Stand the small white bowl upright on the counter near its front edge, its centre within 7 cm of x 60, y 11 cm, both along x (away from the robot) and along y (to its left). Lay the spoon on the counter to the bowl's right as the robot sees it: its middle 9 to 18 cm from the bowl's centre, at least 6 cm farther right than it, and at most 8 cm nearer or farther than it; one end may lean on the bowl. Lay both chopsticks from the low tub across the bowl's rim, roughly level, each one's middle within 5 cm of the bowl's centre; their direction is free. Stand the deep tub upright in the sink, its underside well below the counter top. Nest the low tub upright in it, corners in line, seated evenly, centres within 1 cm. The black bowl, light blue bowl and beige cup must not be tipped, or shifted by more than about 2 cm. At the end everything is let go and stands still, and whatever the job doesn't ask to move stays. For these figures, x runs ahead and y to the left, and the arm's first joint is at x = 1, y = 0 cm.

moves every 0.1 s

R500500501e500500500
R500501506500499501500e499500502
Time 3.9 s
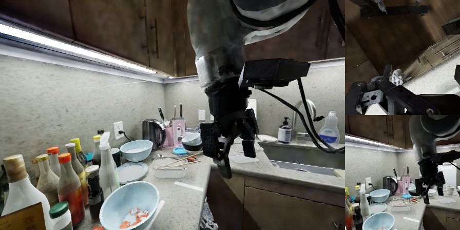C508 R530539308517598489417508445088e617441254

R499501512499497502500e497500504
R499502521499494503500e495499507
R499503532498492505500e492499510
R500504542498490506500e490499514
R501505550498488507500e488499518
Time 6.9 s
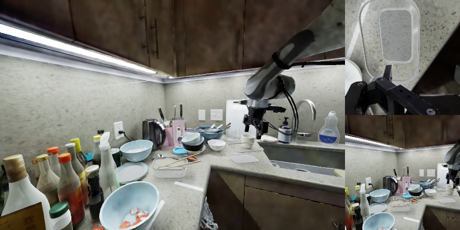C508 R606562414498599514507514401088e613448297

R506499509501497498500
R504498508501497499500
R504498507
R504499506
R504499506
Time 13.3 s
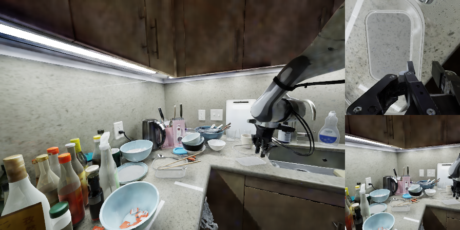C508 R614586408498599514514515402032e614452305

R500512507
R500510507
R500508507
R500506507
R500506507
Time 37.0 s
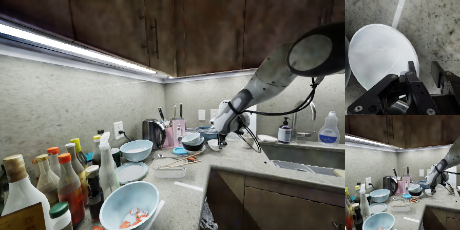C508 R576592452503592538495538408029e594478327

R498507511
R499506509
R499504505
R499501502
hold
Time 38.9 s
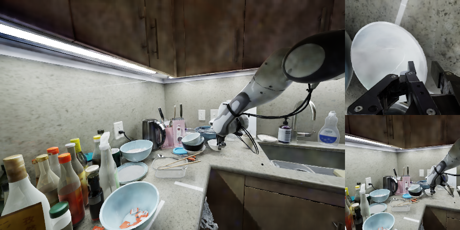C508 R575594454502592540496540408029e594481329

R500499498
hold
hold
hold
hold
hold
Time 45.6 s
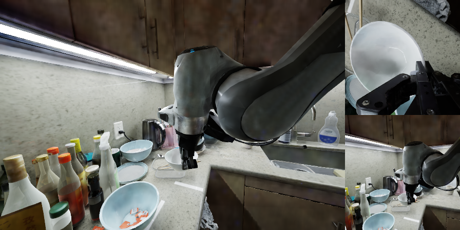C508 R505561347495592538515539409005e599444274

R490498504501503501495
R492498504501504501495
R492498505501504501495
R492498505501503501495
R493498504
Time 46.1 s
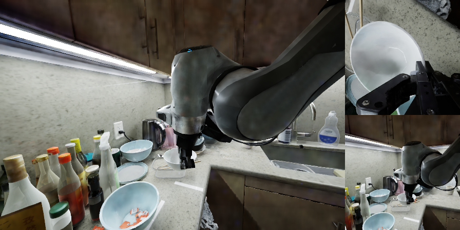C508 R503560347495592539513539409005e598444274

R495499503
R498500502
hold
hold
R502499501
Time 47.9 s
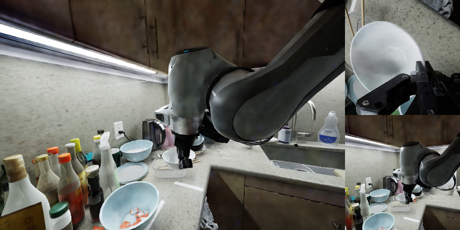C508 R503561348496592540512540409005e597444275

R502540494
R498550494
R496554497
R494552499
R494548500
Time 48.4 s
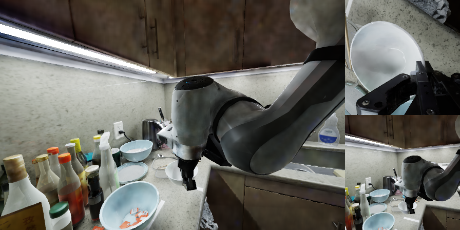C508 R505577346497591540513540409005e591447279

R493542500
R492535500
R491524501
R490520501
R490517502
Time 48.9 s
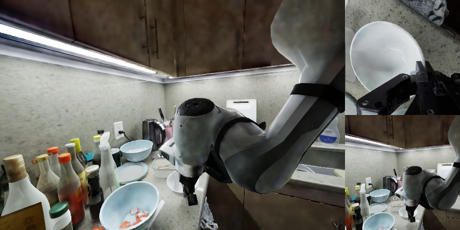C508 R505587346497592540513540409005e585450283

R490514501
R491515501
R491515501
R491514501
R491514501
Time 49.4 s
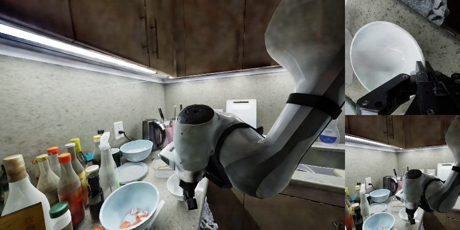C508 R505590346497592540513540409005e583452285

R491514501
R491514501
R492511500
R492509500
R492507500
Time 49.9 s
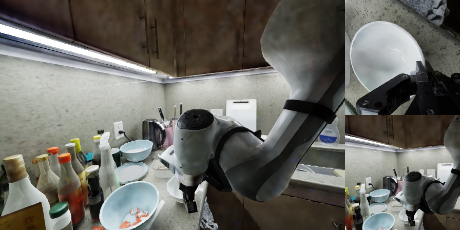C508 R505592346497592540513540409005e581453285

R492506500
R492505500
R492506500
R493505501
R495505501
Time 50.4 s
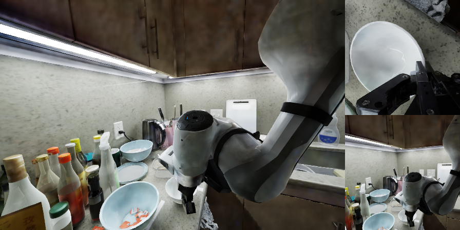C508 R503593346495592539512540409005e580453286

R497503501
hold
hold
hold
hold
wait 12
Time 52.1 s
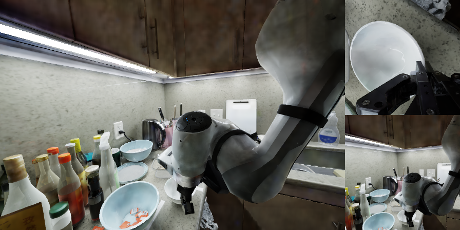C508 R502594346495592539512540409005e579454286

R501500499500500500519
R501500499500500500519
R501500499500500500518
R501500499500500500509
hold
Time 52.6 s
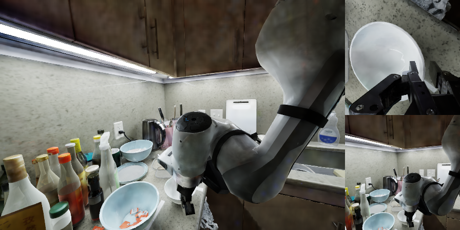C508 R503594346495592539512540409024e580454286

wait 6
R501481501
R501462501
R501458514496504500500
R503461526492507499500
R505472528491507498500
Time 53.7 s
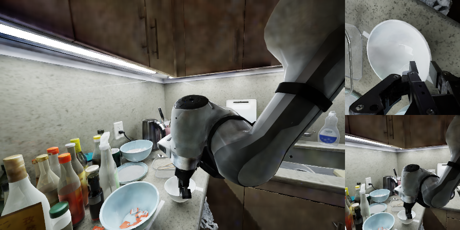C508 R502584350494593537506537407024e584451285

R503484536490506498500
R500494539489506497500
R497500536490505497500
R492503539489505498500
R489506541488506498500
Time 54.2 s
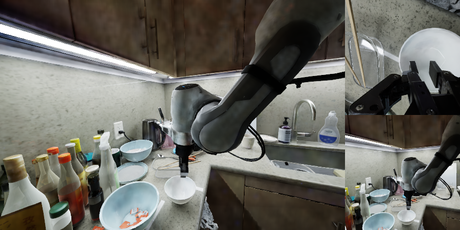C508 R504578365498596528495528404024e585452289

R488507538488505499500
R487507541488505499500
R487507543487505499500
R487507539488505499500
R486506541487505500500
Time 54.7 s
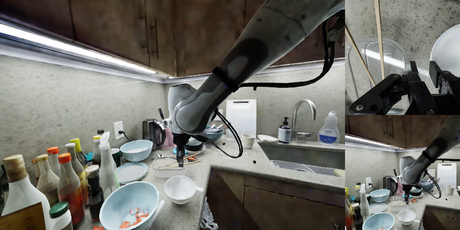C508 R503577381501598519485519403024e581458298

R485507539487505501500
R485507537487504501500
R486508526489502501500
R486508521490501501500
R486508516490501501500
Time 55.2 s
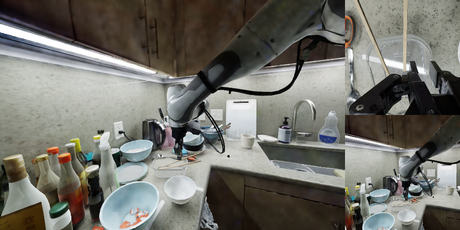C508 R502577394502599511477511403024e578466307

R486507515490501502500
R487506514491500502500
R489506512491499502500
R490507509492499502500
R490507507492499502500
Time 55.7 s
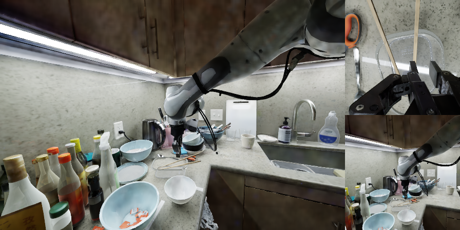C508 R501577399503600507474508404024e576470311

R490507506492499502500
R490506506492499502500
R490506504492499503500
R491506501493498503500
R492507498493497503500
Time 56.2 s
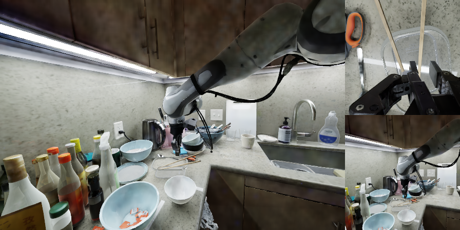C508 R501577402502600505472506404024e575474313

R492507496494497502500
R493506495494497502500
R493506495494497502500
R494505497495498502500
R496504500497499501500
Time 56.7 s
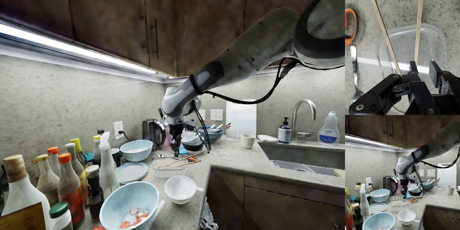C508 R499578401501600501474501403024e575475314

R498503501
hold
hold
R500498499
R501498499
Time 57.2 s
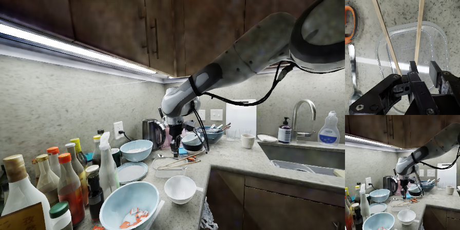C508 R499579401500600500475500403024e575477316

R501499499
R502499499
R502499499
R502499499
R502499499
R502499499
R502499499
R502499499
R502499498
R502499498
R502499499
R502499498
R502499499
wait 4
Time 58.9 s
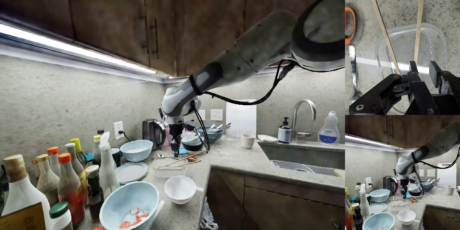C508 R499578401501600500474500403024e575476315

hold
hold
R497515502
R496526504500499501500
R494531505
R493535507
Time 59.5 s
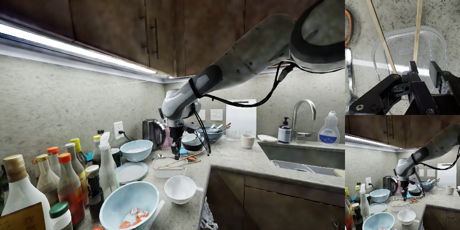C508 R500583400502600499475499403024e575477316

R492534508
R492530509
R493525509
R493520508
R493517508
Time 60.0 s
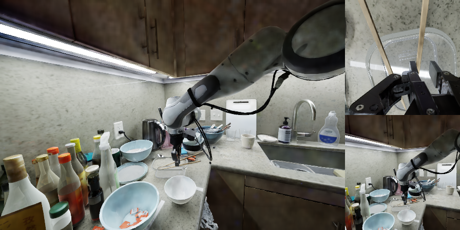C508 R500591400502600499475499403024e573481317

R493516508
R493515507
R494515506
R496515505
R496513505
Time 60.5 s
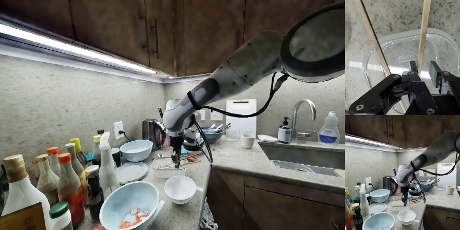C508 R500594400501600499475499403024e573482318

R496511506
R495509506
R494508507
R494508506
R494508506
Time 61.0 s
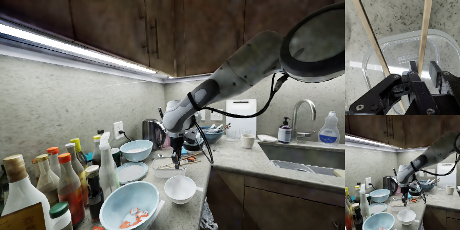C508 R500595400501600499475499403024e573482318

R495507506
R496505505
R497502504
R497500504
R498498503
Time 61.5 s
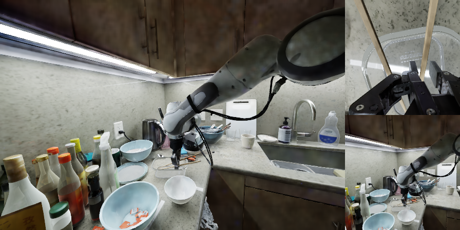C508 R499596401500600500475500403024e572483319

R499498501
hold
hold
hold
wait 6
R501500499499500499476
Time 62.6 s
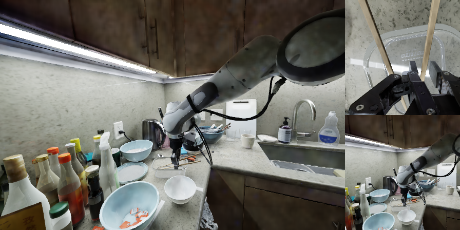C508 R498596401500600500475500403023e572484319

R501500499500500499476
R500499500500500500478
R499499501500500500488
R499499501500500500494
R499499501500500500494
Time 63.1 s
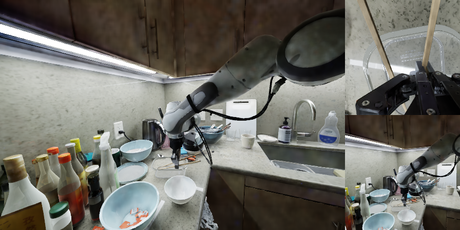C508 R499596401500600500475500403006e572483318

R500500500500500500494
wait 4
R503482496
R506463492
R507453475501502504494
R507449458502504507494
R506462443503506510494
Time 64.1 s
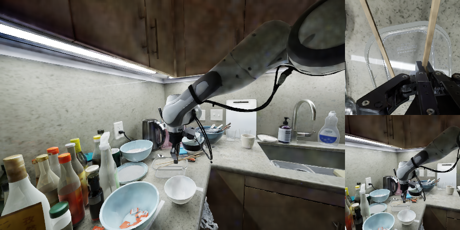C508 R497586398497600501475500403006e575476315

R507476437503507511494
R509488439503508510494
R510494440503508510494
R509495442503509510494
R509494446503509510494
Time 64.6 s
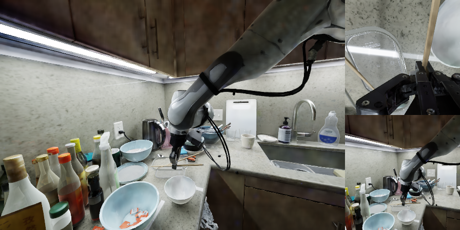C508 R495583379485599504471500404006e580463305

R509494446504509510494
R508493446504509511494
R509493449504509511494
R510499456504508509494
R511503465503507506494
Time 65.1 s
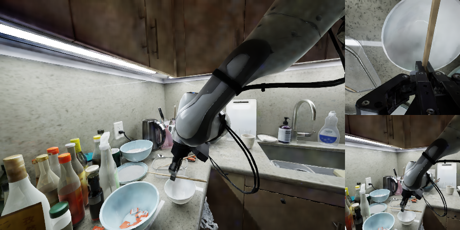C508 R494584363475596509466500406006e584456297

R511505473502506505494
R510504480502506504494
R509504488501506503494
R508503493501505503494
R507503496501505502494
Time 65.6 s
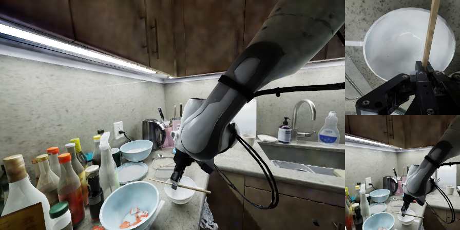C508 R495588357473596510464500407006e583456296

R506503497501504502494
R505505498501504502494
R504507499501504502494
R503507499501504502494
R503505499501504502494
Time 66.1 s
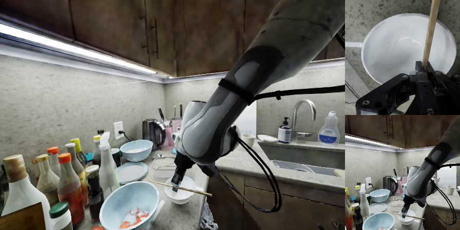C508 R496591357473596510464500407006e583456296

R503502499501504502494
R503500500501504502494
R503499500501504503494
R503499500502504503494
R503499499501503502494
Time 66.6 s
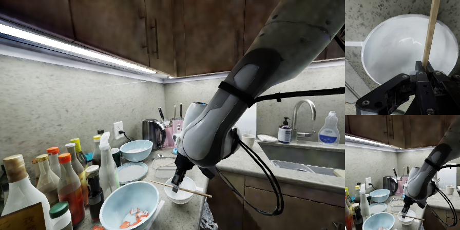C508 R496591357472595511462500407006e583457297

R503499498
R502498498
R501497499
R501497499
R501497499
R501497499
